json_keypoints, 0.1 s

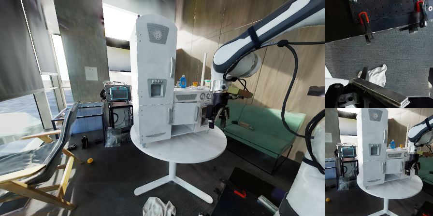R 285 -80 -129, -18 21 -96, 21 96 17, 89. Camera 134 409 88, 71 -65 -28, -67 -74 3
{"arm": {"points": [306.5, -105.3, -13.9, 273.6, -132.5, -138.6, 296.7, -27.7, -120.0]}}

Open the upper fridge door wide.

{"arm": {"points": [317.2, -103.9, 11.8, 291.6, -133.0, -114.1, 315.4, -28.3, -96.1]}}
